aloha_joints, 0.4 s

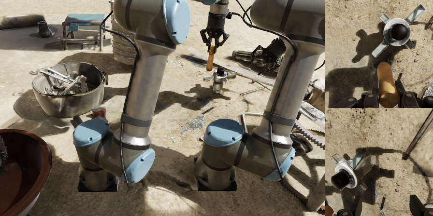R joints -119 -116 -85 -87 123 -1, 511 -482 171, 4 59 -81, -55 -66 -51, 68. L joints -121 -118 -64 -90 91 -1, 516 -259 269, -1 0 -100, -50 -86 1, 25. Camera -561 1 764, 79 -2 -62, -1 -100 1
[-2.119, -2.061, -1.117, -1.565, 1.583, -0.025, 0.29, -2.077, -2.030, -1.483, -1.525, 2.145, -0.017, 0.77]

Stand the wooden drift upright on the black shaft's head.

[-2.164, -2.312, -0.673, -1.759, 1.582, -0.070, 0.05, -2.077, -2.030, -1.483, -1.523, 2.144, -0.017, 0.77]
